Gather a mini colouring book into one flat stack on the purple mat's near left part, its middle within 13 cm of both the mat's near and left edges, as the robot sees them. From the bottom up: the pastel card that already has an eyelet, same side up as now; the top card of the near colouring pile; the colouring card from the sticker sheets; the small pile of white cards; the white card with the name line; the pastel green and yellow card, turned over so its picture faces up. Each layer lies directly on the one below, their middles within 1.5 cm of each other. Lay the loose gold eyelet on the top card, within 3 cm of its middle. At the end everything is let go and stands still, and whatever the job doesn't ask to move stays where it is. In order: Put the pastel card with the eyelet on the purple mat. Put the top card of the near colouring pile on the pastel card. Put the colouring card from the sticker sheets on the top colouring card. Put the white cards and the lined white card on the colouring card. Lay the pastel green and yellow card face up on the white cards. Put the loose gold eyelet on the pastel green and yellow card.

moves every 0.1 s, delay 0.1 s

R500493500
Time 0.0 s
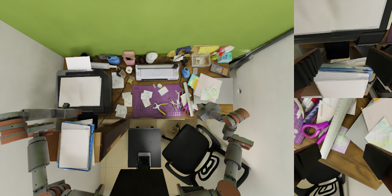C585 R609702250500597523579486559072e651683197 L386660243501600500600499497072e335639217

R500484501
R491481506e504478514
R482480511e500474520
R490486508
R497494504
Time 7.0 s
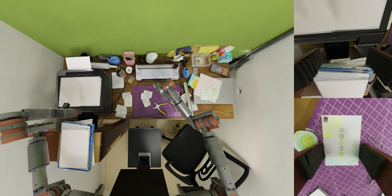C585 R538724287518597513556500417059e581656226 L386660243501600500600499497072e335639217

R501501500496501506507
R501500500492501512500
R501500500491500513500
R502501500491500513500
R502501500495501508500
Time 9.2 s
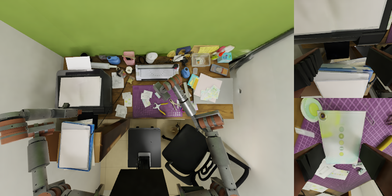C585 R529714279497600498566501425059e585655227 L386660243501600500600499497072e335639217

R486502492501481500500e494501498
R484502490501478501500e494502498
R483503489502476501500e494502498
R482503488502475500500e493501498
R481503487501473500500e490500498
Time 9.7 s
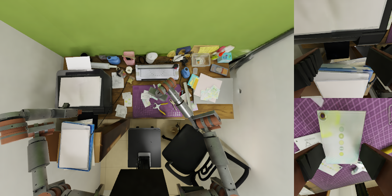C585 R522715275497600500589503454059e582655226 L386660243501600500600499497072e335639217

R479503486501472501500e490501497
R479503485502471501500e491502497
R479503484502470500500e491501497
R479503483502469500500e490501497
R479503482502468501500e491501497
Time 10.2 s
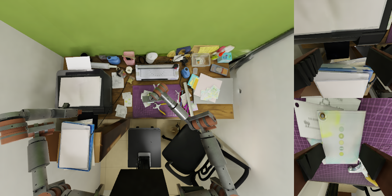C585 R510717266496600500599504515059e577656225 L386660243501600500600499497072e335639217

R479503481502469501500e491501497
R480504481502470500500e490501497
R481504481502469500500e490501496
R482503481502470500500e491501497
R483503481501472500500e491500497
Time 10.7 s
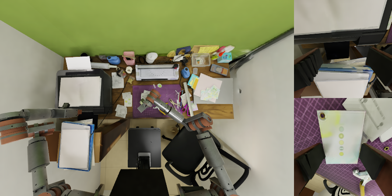C585 R499718256494600501571503570059e572656223 L386660243501600500600499497072e335639217

R484503481501473500500e492501497
R485502482502474501500e493501497
R486503483502476501500e494501497
R488503485501478500500e493500497
R490502486501480500500e493500497
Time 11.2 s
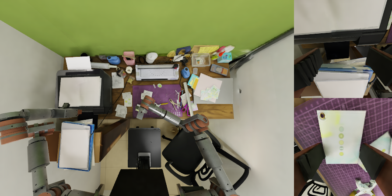C585 R491720246493600500528501596059e568657221 L386660243501600500600499497072e335639217

R491501487501483500500e495500498
R492502489501486500500e496500498
R493501491501489500500e497501498
R496501494500492500500e498500499
R498501497500495501500e500500500
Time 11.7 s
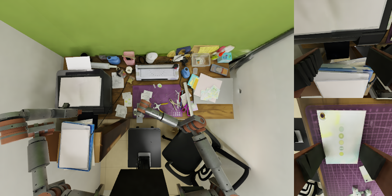C585 R487721240493600500499500600059e566657220 L386660243501600500600499497072e335639217

Re501501500
hold
hold
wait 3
R501501500500501499500
R501502501
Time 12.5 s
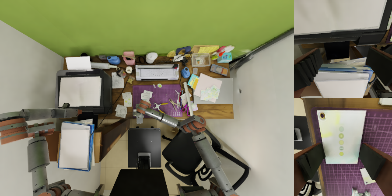C585 R486721239492600500496500600059e566657220 L386660243501600500600499497072e335639217

R501502501
R501502501
R501502501
R502502501500501499500
R502501501
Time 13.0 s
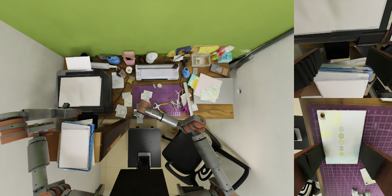C585 R486722240493600500497500600059e566657220 L386660243501600500600499497072e335639217

R501501501
R501502501501500499500
R502502501
R502502501
R501502501500501499500
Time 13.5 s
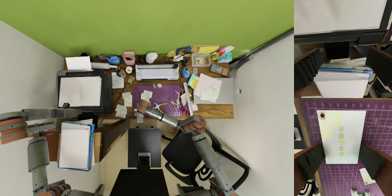C585 R487723241494600501497499600059e566657220 L386660243501600500600499497072e335639217

R501502501
hold
hold
hold
hold
R500500500500500500514
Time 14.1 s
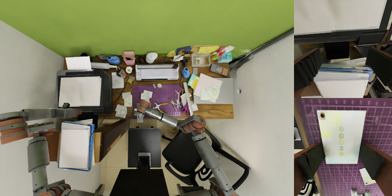C585 R488723241495600501498499600059e566657220 L386660243501600500600499497072e335639217

R500500500500500500514
hold
hold
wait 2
R500493500
R500486500
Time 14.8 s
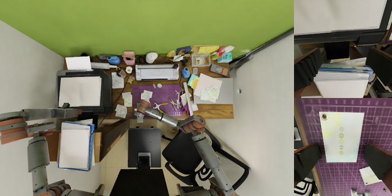C585 R488723241495600501498499600073e566657220 L386660243501600500600499497072e335639217

R491483502
R481481502
R486488500
R496497500
hold
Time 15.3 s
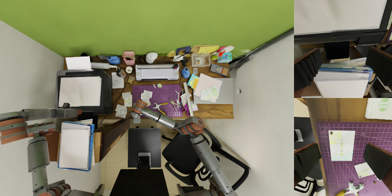C585 R482716241495600501498499600073e560652219 L386660243501600500600499497072e335639217

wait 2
R490502500499500503500e497502498
R466505500498499511500e491506494
R441508501498498520500e486511489
R429507502498499525500e482515486
R432506504499501524500e482514484
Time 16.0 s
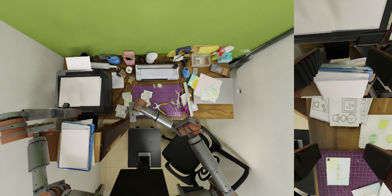C585 R468718243478598499496500600073e557654216 L386660243501600500600499497072e335639217

R446504504499502519500e483511486
R468503502499502511500e489507490
R488501500499501504500e496503496
R498500499
hold
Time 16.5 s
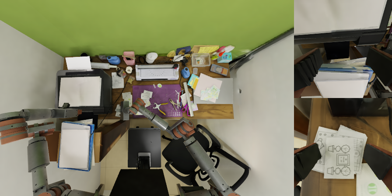C585 R444719244450587499498500600073e550659211 L386660243501600500600499497072e335639217

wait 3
R500501500
R500502499
R500502499
R500503499
R499503499
R499502499
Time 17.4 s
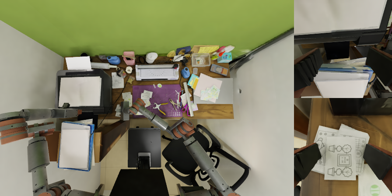C585 R444720244450587498498501600073e550660210 L386660243501600500600499497072e335639217

R500502499
R500502499
R500502499
R499502499
R500503499
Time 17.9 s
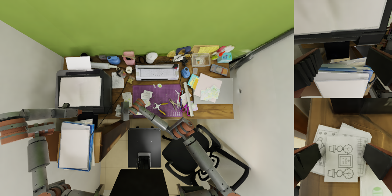C585 R444721243450587498498501600073e550660210 L386660243501600500600499497072e335639217

R500503499500501500500
hold
hold
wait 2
R500500500500500500495
R500500500500500500495
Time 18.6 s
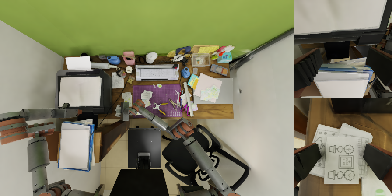C585 R444722243450587499498500600071e550661210 L386660243501600500600499497072e335639217

R500500500500500500495
R500500500500500500495
R500500500500500500495
R500500500500500500495
R500500500500500500495
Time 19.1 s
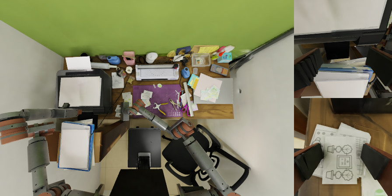C585 R444722243450587499498500600063e550661210 L386660243501600500600499497072e335639217

R500500500500500500495
R500500500500500500495
R500500500500500500495
R500500500500500500495
R500500500500500500495
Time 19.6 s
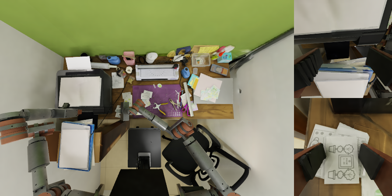C585 R444722243450587499498500600056e550661210 L386660243501600500600499497072e335639217

R500500500500500500495
R500500500500500500507
R500493500
R500486500
R509482500
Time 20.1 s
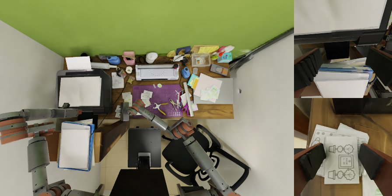C585 R444721242450587498498501600056e550661210 L386660243501600500600499497072e335639217

R519482499
R513491501
R503499502
hold
hold
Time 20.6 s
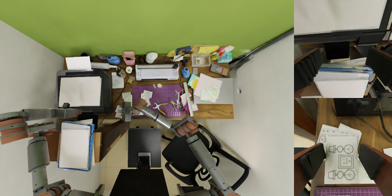C585 R449715243450587499499501600056e558661215 L386660243501600500600499497072e335639217

hold
R506498503501500500500e507499504
R520496509503500500500e526497515
R539498512504499500500e546493524
R556504506503498498500e561490527
R565512495499498495500e564486524
R563517488497499494500e556485517
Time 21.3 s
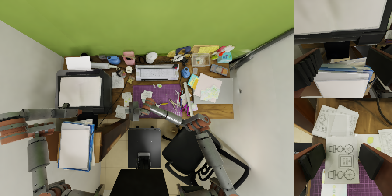C585 R467715244452587500496498600056e575658223 L386660243501600500600499497072e335639217

R543512490497500496500e538490509
R518505497e515496503
R504501501
hold
hold
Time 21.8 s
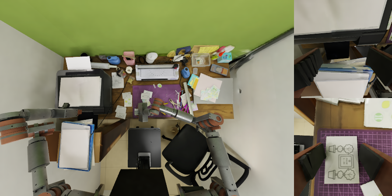C585 R482720241456590497496501600056e590655227 L386660243501600500600499497072e335639217

hold
R500501501500500501500
R500502501500501502500
R500502499500501502500
R500503500500501503500
R500503501500501503500
R501503501500501502500
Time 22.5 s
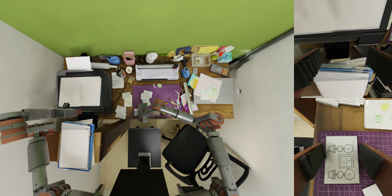C585 R481720240453588497497501600056e592656227 L386660243501600500600499497072e335639217

R500502500500501502500
R500503500500501503500
R500502501
hold
hold
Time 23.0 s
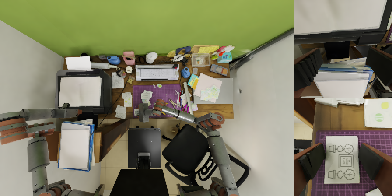C585 R481722240449586498498501600056e594658226 L386660243501600500600499497072e335639217

hold
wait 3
R500500499500501500517
R500500500500501500517
hold
hold
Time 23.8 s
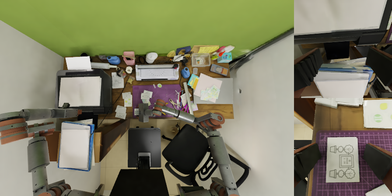C585 R481721240449586499499501600073e594658227 L386660243501600500600499497072e335639217

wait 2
R500493500
R500486500
R495483509
R489482517
R493489511
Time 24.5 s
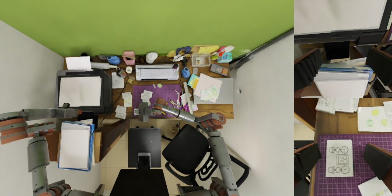C585 R480716243449586499500501600073e594656227 L386660243501600500600499497072e335639217

R498497502
hold
hold
R497498504500500501500e498501500
R487494515501501504500e492503498
R476491528502503507500e484506496
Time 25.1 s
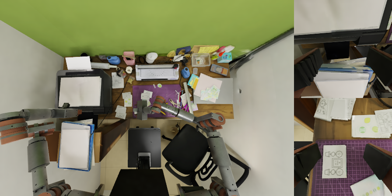C585 R478714245448586499499501600073e591654227 L386660243501600500600499497072e335639217

R470489537502505509500e477508494
R468491543502506509500e472509492
R471496544502507509500e468509490
R475503539501507508500e469509489
R480512533499507506500e468508488
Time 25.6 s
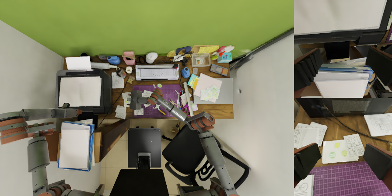C585 R463709267436576508509497600073e578658224 L386660243501600500600499497072e335639217

R485517525498506505500e471507488
R490520516498505503500e476505489
R493519508498504502500e482504491
R495512503e489502495
R498505500e495500498
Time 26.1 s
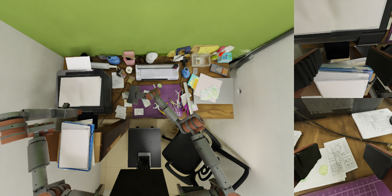C585 R456717280431571514520499598073e565662218 L386660243501600500600499497072e335639217

hold
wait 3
R500501500
R499502500
R499503499
R499502499
